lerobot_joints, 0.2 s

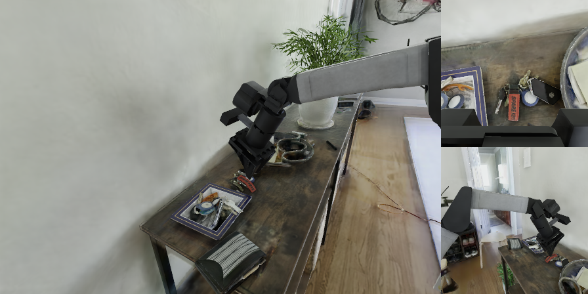R joints -3 132 119 -47 3 5, 531 -31 63, 49 -8 -87, -15 -99 0, 37. Camera 299 437 393, 53 -73 -43, -83 -56 -7
{"j1.pos": -2.8, "j2.pos": 132.3, "j3.pos": 118.6, "j4.pos": -46.6, "j5.pos": 3.1, "j6.pos": 5.2, "grip.pos": 51}

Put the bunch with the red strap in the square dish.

{"j1.pos": -2.7, "j2.pos": 131.4, "j3.pos": 118.3, "j4.pos": -46.0, "j5.pos": 3.2, "j6.pos": 5.1, "grip.pos": 51}
